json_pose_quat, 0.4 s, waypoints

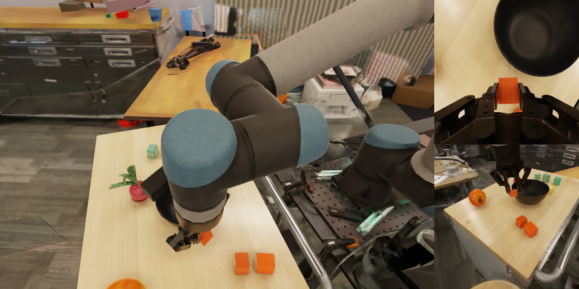R 560 107 107, -3 -23 -97, -85 -51 14, 26. Camera 604 360 547, -22 -73 -65, -96 29 0
{"arm": {"position": [0.560, 0.107, 0.107], "rotation": [0.107, 0.867, -0.485, 0.045], "gripper": 0.026}}

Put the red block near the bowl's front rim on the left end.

{"arm": {"position": [0.577, 0.156, 0.045], "rotation": [0.095, 0.849, -0.482, 0.195], "gripper": 0.000}}
